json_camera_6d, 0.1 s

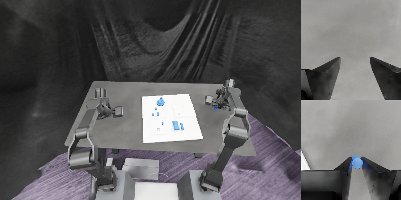R 453 46 918, 14 34 93, 93 28 -24, 13. L -258 101 851, -2 33 94, 99 -11 6, 50. Camera 844, -2 -62 -78
{"right": {"position": [0.453, 0.046, 0.918], "rotation": [0.340, -0.899, 0.276, 0.930, 0.277, -0.243], "gripper": 0.013}, "left": {"position": [-0.258, 0.101, 0.851], "rotation": [-0.120, -0.939, 0.322, 0.993, -0.107, 0.058], "gripper": 0.050}}

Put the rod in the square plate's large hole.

{"right": {"position": [0.438, 0.033, 0.893], "rotation": [0.345, -0.899, 0.271, 0.928, 0.282, -0.245], "gripper": 0.008}, "left": {"position": [-0.258, 0.101, 0.851], "rotation": [-0.120, -0.939, 0.323, 0.993, -0.107, 0.058], "gripper": 0.050}}
